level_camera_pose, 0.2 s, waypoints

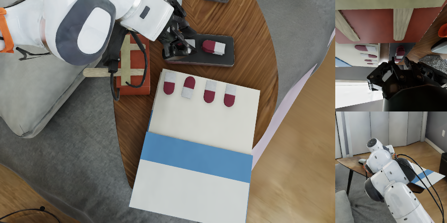R 69 616 331, 63 78 3, -2 -1 100, 40. Camera 629, 3 96 27, 100 -3 0
R517654333563578503498499600040

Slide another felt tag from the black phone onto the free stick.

R517654333563578503498499600000
